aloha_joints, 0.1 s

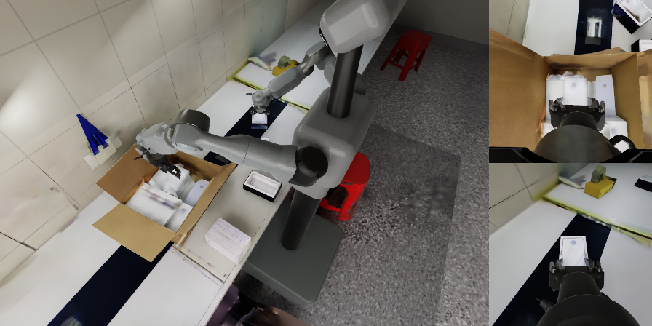R joints 17 36 -85 93 147 30 66, 502 -414 52, 28 -47 -84, -86 -50 0, 72. L joints 132 67 -49 -60 -69 3 50, 588 285 141, 1 -17 -99, -99 -11 1, 82. Camera -89 692 1163, 33 -51 -79, -84 -54 0
[2.311, 1.164, -0.854, -1.052, -1.204, 0.051, 0.880, 0.92, 0.300, 0.633, -1.492, 1.615, 2.557, 0.528, 1.161, 0.81]

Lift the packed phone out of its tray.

[2.311, 1.164, -0.854, -1.052, -1.204, 0.051, 0.880, 0.93, 0.299, 0.635, -1.492, 1.612, 2.558, 0.528, 1.163, 0.65]
